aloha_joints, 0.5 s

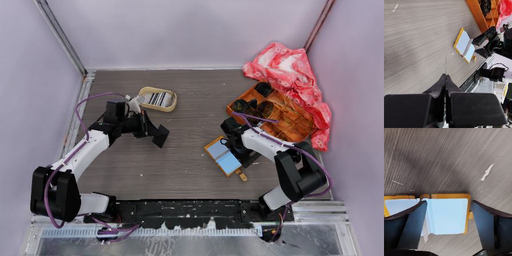R joints 27 88 48 -47 22 82, 229 -221 22, 21 -31 -93, -82 -57 1, 82. L joints -13 77 49 -18 38 -25, 285 119 148, 40 -73 -56, -24 -67 70, 1. Camera -158 -29 966, 49 1 -87, -1 -100 -2
[-0.230, 1.344, 0.855, -0.307, 0.665, -0.443, 0.01, 0.479, 1.534, 0.832, -0.825, 0.381, 1.433, 0.93]

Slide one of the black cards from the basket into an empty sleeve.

[-0.230, 1.344, 0.855, -0.307, 0.665, -0.443, 0.00, 0.479, 1.535, 0.829, -0.817, 0.381, 1.433, 0.85]
